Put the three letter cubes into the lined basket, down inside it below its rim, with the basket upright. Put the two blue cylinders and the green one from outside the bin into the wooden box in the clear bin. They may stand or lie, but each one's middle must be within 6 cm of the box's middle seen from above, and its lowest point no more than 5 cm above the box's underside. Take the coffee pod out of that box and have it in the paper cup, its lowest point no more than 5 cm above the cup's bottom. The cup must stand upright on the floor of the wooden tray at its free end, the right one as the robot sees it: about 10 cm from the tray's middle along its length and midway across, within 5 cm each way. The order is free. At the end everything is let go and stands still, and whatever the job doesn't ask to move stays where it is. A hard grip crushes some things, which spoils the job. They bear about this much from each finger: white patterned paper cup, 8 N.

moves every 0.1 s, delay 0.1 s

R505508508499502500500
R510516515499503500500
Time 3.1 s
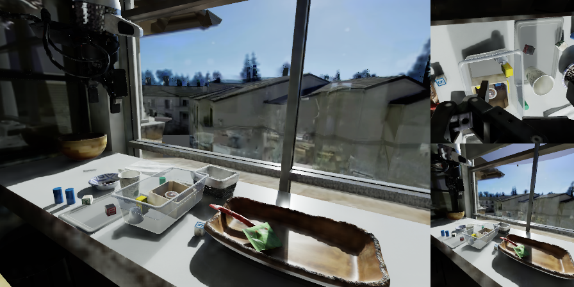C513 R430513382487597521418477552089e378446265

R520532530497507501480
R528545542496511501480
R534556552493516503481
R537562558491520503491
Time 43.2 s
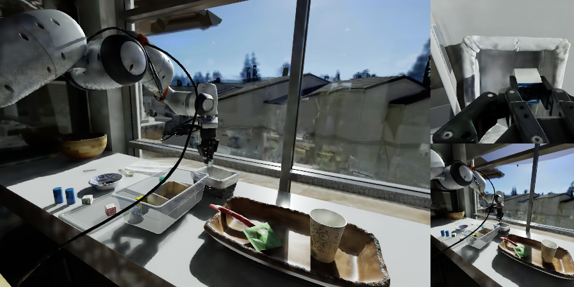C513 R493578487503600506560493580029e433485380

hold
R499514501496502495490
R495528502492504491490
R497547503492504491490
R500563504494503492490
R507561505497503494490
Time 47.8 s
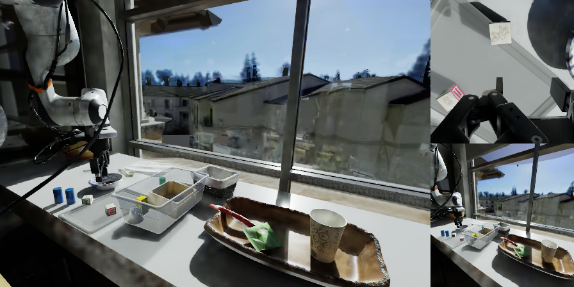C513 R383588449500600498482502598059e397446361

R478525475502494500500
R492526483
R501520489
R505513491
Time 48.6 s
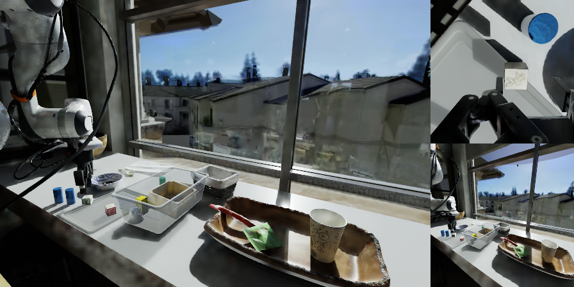C513 R373596442500600498474502597059e394448363

R506501493
R505500493
R502498494
R500496497
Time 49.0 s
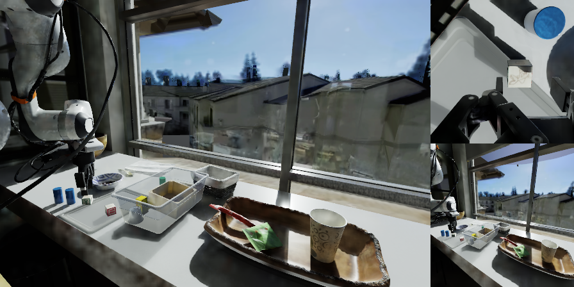C513 R375598441500600500475500597059e393448363

R500495498
R500496500
R501498500
hold
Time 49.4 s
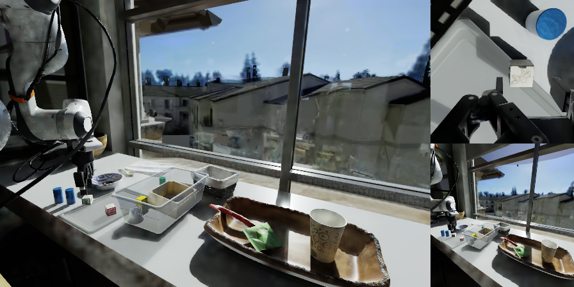C513 R375596441500600500475500597059e393447362

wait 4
R499510500
R498518500499498500500
R498525501
R497529502
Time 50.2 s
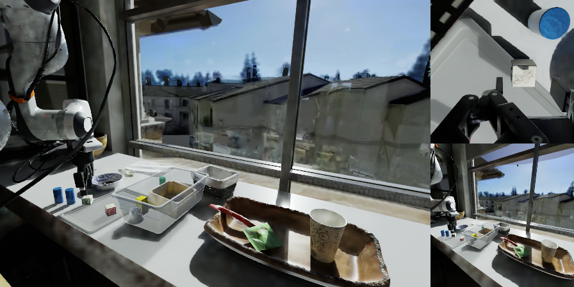C513 R375598440501600499475501597059e393448363

R497525505
R498521506
R498514508
R498510509
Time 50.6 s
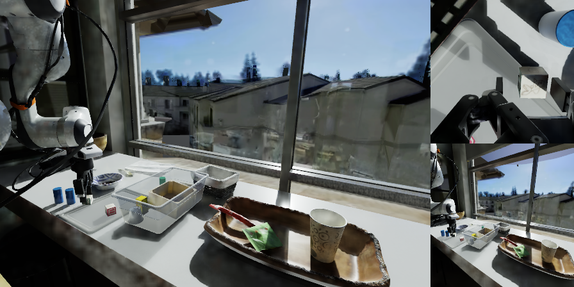C513 R375604438500600498475502597059e393450365

R498507509
R498506508
R498506508501499501460
R499506508501499501460
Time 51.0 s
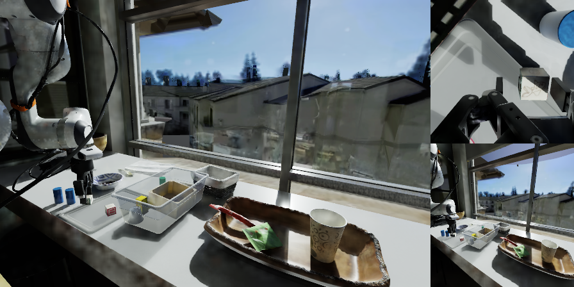C513 R375604438500600498475502597057e393451366

R499506508501499501460
R499506508501499501460
R499506507501499500463
R499506505501499500470
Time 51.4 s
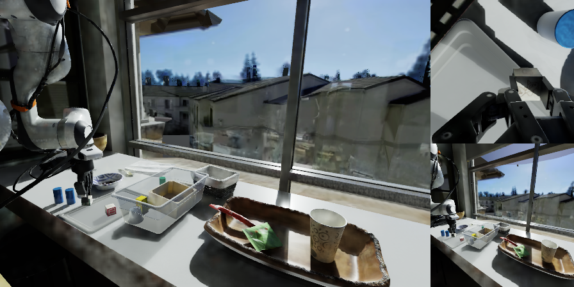C513 R375604439500600499475501597030e393451366

R500506503500499500471
R500506502500499500471
R500506501
R500505501
R500505500
R500505500
R501492498
R501479496
R503454496
R504429496
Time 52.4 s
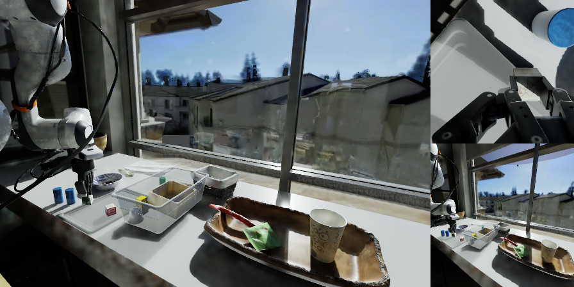C513 R374604441500600500474500597030e393451365

R518410497499503500490
R531401497499506500490
R554415498498510501490
R571434499498513502490
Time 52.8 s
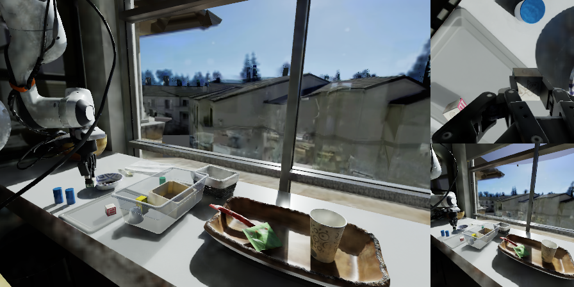C513 R379584445501600502477499597030e395443356

R583461503498515502490
R586479508497517502490
R585490511497518503490
R582495514497519503490
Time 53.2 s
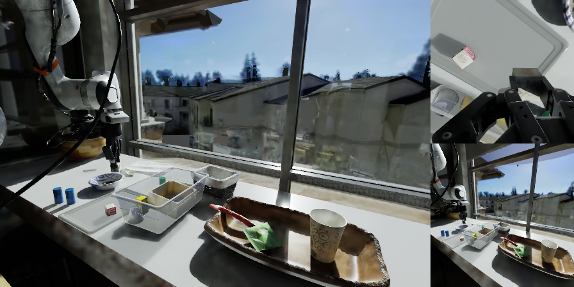C513 R405572448503600502493498600030e402439350

R580496517498519504490
R580497519498520504490
R580497520498520504490
R580497521498521504490
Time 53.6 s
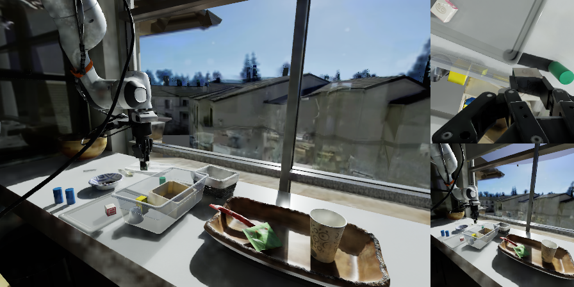C513 R433571453503600502514498599030e408442354

R580497522498521504490
R580497523498521504490
R580496524499521504490
R580497526499521504490
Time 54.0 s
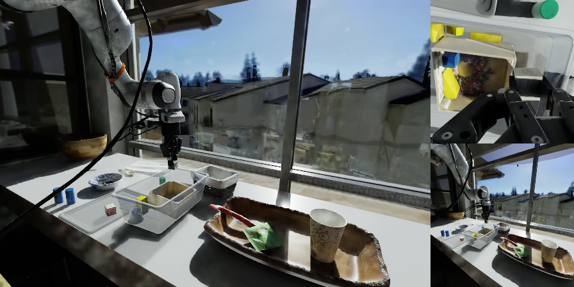C513 R460571458503600501533498594030e415449362

R580497527499520504490
R581497528499520504490
R578500529499518504490
R576503529500516504490
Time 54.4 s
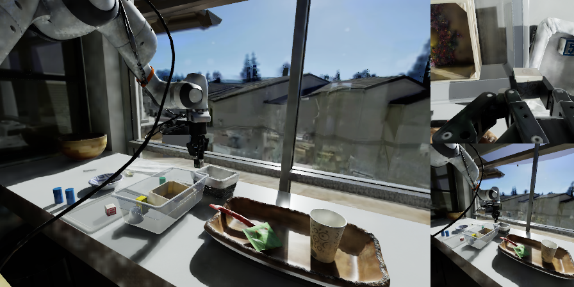C513 R490571464503600500551499586030e426462370

R563511527500513504490
R552517525500511504490
R531520521501508504490
R515520518501505504490
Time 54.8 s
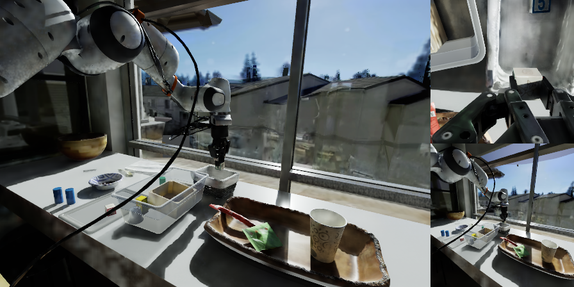C513 R509577468503600499559499580030e436478376

R502511514501504504490
R496500510501503504490
R494492508501503504490
R494487505502503505490
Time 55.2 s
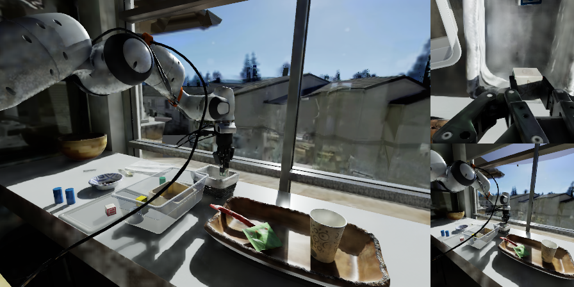C513 R511583471504600498560499580030e439487378

R494487503501504505490
R494489501501504505490
R495491501501503504490
R496495501501502503490
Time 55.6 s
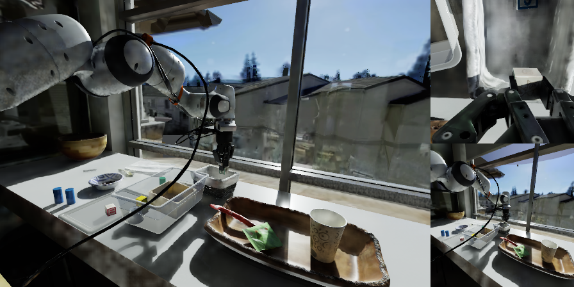C513 R510580471501600499561500579030e439487378

R496498501
R497500500
R498500500
hold
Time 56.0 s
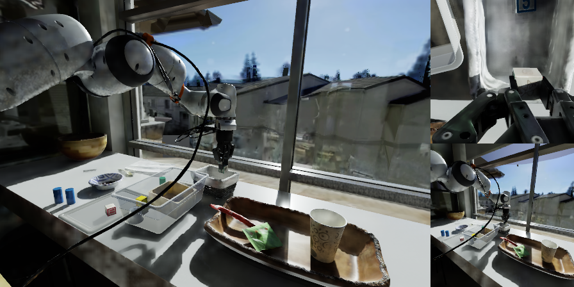C513 R510579472499600499562501578030e440487378

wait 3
R501514501
R502528502
R502546502
R503560504
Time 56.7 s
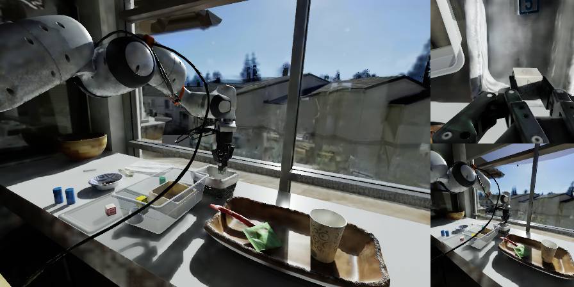C513 R509582471498600499562502578030e440489378

R505558506
R506551508502499497490
R507534508503499497490
R506520508503500497490
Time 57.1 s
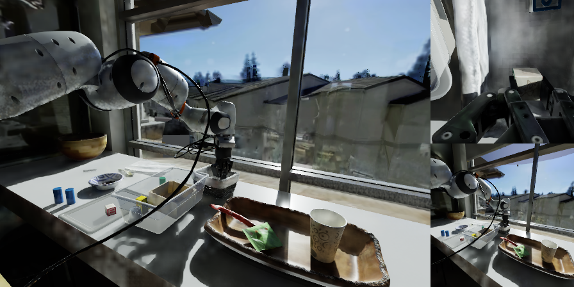C513 R508600470498600497562504578030e441497379

R505509508503500498490
R504504507503500498490
R504502506502500498514
R504502506502500498507
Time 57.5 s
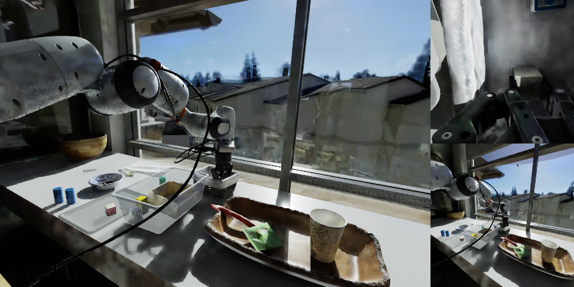C513 R508602470498600498562503578030e441499380

R504502505502499498507
R504502505
R504503505
R503503504
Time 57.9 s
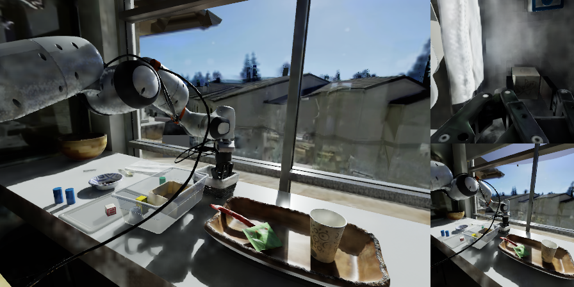C513 R509602471499600499562502578037e441499380

R502503503
R501503502
hold
hold
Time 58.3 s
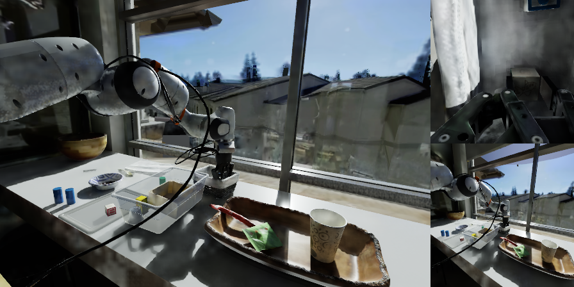C513 R509602472500600500562500578037e441499380

hold
R499485499
R498472497
R495447496
